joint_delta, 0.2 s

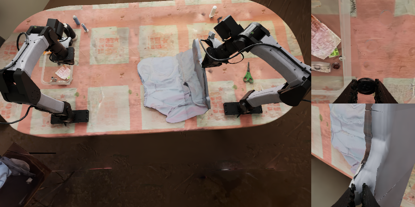R joints 41 78 80 -74 -26 37, 158 -221 237, -9 52 -85, 12 -84 -52, 9. L joints -8 88 71 -72 1 -9, 264 426 129, 1 -2 -100, 1 -100 2, 19. Camera -209 4 1010, 25 0 -97, -5 -100 -1

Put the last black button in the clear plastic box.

R500500500500500500491 L565545569471503570494
